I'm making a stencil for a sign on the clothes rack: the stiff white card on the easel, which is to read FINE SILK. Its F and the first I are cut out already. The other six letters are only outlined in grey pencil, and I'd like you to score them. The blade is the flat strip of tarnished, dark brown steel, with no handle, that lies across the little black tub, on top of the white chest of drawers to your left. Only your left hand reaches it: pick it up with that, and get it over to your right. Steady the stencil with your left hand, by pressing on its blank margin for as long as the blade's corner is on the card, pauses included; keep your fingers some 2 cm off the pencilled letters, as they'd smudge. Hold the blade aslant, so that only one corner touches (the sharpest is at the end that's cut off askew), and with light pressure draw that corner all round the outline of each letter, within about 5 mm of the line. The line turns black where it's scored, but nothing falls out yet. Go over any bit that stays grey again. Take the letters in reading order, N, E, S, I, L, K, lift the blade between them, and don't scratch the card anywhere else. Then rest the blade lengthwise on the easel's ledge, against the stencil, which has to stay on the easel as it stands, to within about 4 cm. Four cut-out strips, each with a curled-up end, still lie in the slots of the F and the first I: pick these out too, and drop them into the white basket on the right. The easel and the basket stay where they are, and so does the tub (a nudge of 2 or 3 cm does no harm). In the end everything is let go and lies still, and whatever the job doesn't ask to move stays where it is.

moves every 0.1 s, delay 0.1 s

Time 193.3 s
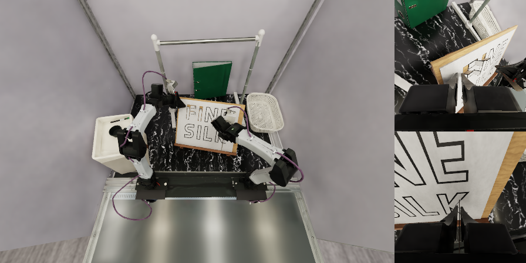C558 R539697374515572568597503475002 L475677415576543548564452441004

R489532487491495494498 L494502498500497503500
R490531487491496494498 L494502498500497503500
R498524488492498495498 L494502498500497503500
R505518490494500495498 L494502498500497503500
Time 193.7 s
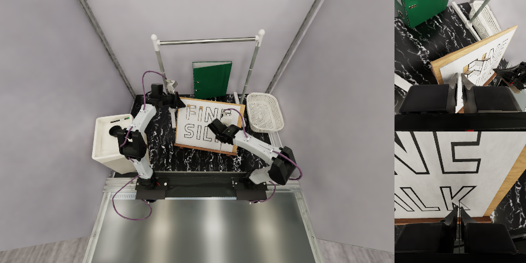C558 R536700371513573567598500481002 L475677415576543548564452441004

R510518488494501495498 L494502498500497503500
R512520486494501495498 L494502498500497503500
R513522483493501494498 L494502498500497503500
R514522483493501494498 L493502498500497503500
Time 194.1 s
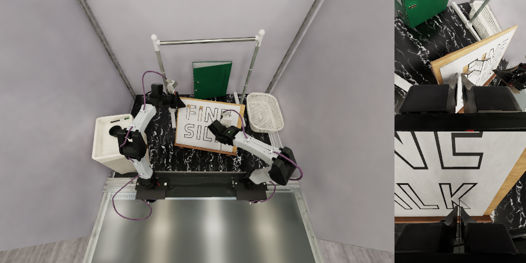C558 R536701370513574566598499482002 L475677415576543548564452441004

R514522483493500493498 L493502498500497503500
R515522482493500493498 L494502498500497503500
R515522482493500493498 L494502498500497503500
R515521483494500493498 L494502498500497503500
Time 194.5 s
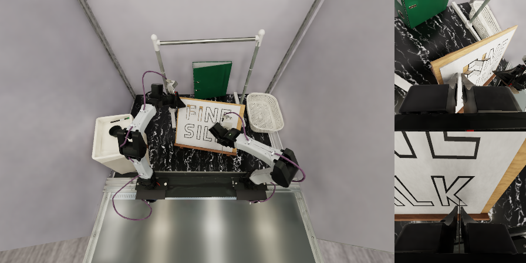C558 R538704367513575565598498483002 L475677415576543548564452441004

R515520483494500493498 L494502498500497503500
R515520484494500492498 L494502498500497503500
R515519484494500492498 L494502498500497503500
R515519484494501492498 L493502498500497503500
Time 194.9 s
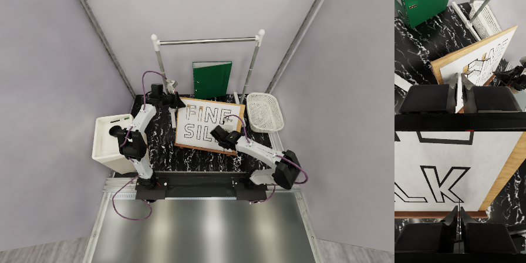C558 R540707363513576563599496484002 L475677415576543548564452441004

R515518485494501492498 L494502498500497503500
R514516487495501493498 L494502498500497503500
R511510490496501494498 L494502498500497503500
R508505493498501496498 L494502498500497503500
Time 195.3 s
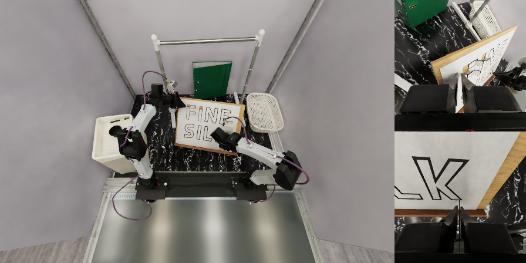C558 R541709361514577562599495485002 L475677415576543548564452441004

R506500490500500498498 L494502498500497503500
R506497487501498499498 L493502498500497503500
R505489490504499503498 L493502498500497503500
R504481497507500507498 L493502498500497503500
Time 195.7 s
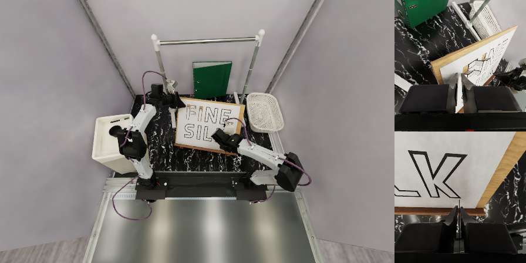C558 R542708360512577563599496486002 L475677415576543548564452441004

R503486500505501505498 L494502498500497503500
R503494500502501502498 L494502498500497503500
R502502500 L494502498500497503500
R502504500 L494502498500497503500
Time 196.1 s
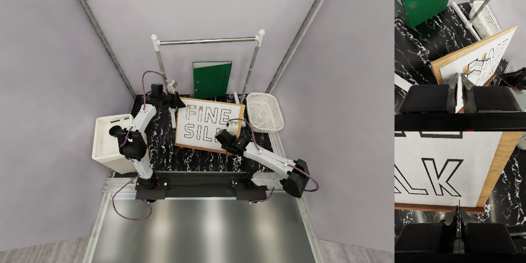C558 R542703359506573568599504487002 L475677415576543548564452441004

R502504500 L493502498500497503500
R501504500 L493502498500497503500
R501504500 L494502498500497503500
R501503500 L494502498500497503500
L494502498500497503500
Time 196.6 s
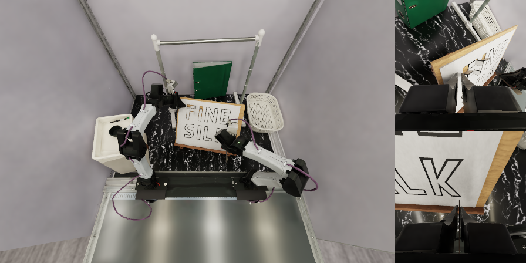C558 R542704359507574567599503487002 L475677415576543548564452441004

L493502498500497503500
L493502498500497503500
R498500499500497501498 L494502498500497503500
R495499498501495502498 L494502498500497503500
R490498497501490505498 L494502498500497503500
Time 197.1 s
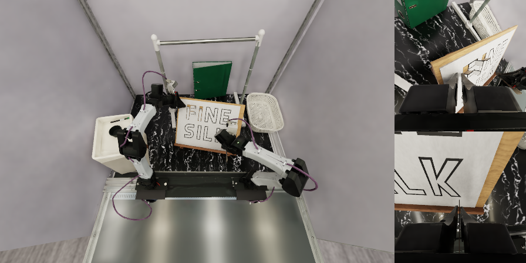C558 R542704359507574567599502487002 L475677415576543548564452441004

R485496497502487508498 L494502498500497503500
R478493497503481511498 L494502498500497503500
R472492497503477512498 L493502498500497503500
R469492497504474512498 L494502498500497503500
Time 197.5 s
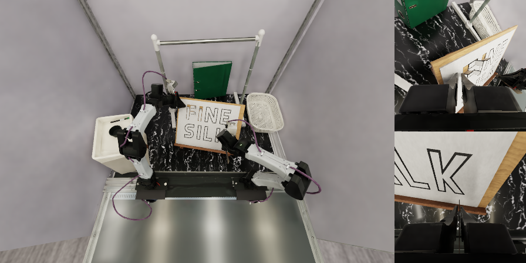C558 R539704358496574567600507499002 L475677415576543548564452441004

R466492498505472511498 L494502498500497503500
R465492498507470510498 L494502498500497503500
R463491499508469510498 L493502498500497503500
R462491500509469509498 L494502498500497503500
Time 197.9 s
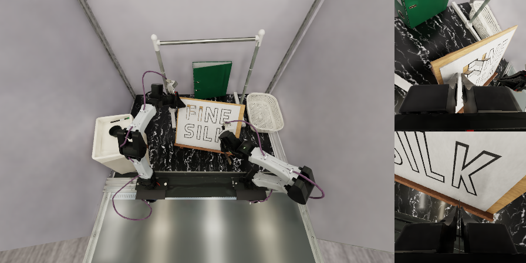C558 R533705356474572565596514523002 L475677415576543548564452441004

R462490501510468509498 L493502498500497503500
R461490503511468508498 L494502498500497503500
R461491503511468508498 L494502498500497503500
R461491505512468507498 L494502498500497503500
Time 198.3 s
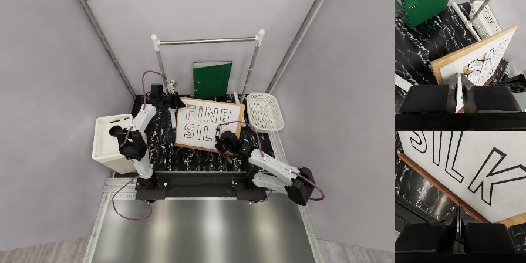C558 R525705356454567559586516548002 L475677415576543548564452441004

R460493505512468507498 L494502498500497503500
R461494506514468507498 L493502498500497503500
R460494506514468507498 L494502498500497503500
R460494506515467508498 L494502498500497503500
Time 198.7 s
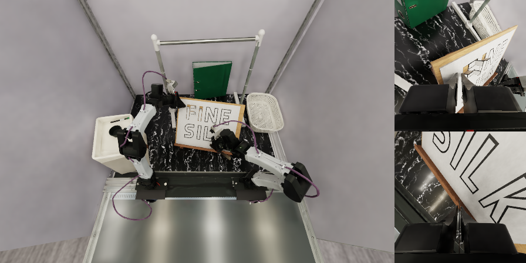C558 R517708357439563549570513570002 L475677415576543548564452441004

R460493507516467508498 L494502498500497503500
R461493508517467509498 L494502499500497503500
R462493508517468509498 L494502498500497503500
R465491507516471510498 L494502498500497503500
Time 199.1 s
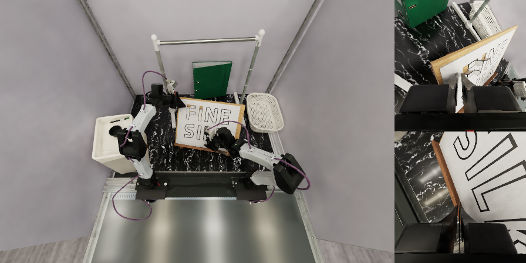C558 R508711359427558536548507587002 L475677415576543548564452441004

R468489505515475510498 L494502499500497503500
R472483505514479510498 L494502498500497503500
R475481505512482510498 L494502498500497503500
R479480504510486509498 L494502498500497503500
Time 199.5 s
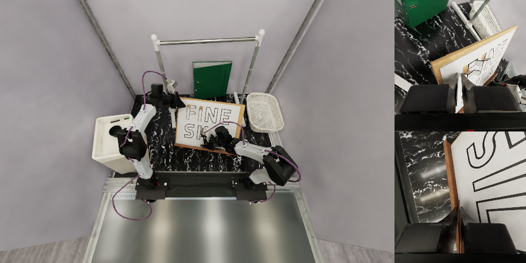C558 R503715361420554525530501595002 L475677415576543548564452441004

R481480505509488509498 L494502498500497503500
R483478505508491508498 L494502498500497503500
R484477505507493508498 L494502498500497503500
R486478504506495507498 L494502498500497503500
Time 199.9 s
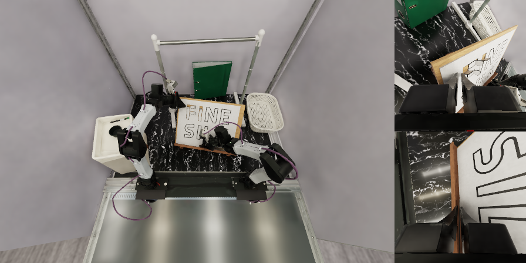C558 R501715361417552521523498597002 L475677415576543548564452441004

R487478504505495507498 L494502498500497503500
R488479504504496507498 L494502499500497503500
R488479504504496507498 L494502498500497503500
R489482504504497506498 L494502498500497503500
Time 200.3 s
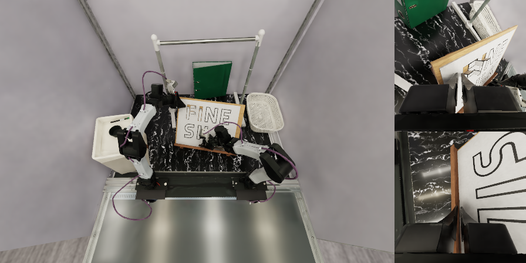C558 R500714361416550520522497598002 L475677415576543548564452441004

R493488502503498504498 L494502498500497503500
R497494500 L494502498500497503500
L494502498500497503500
L494502498500497503500
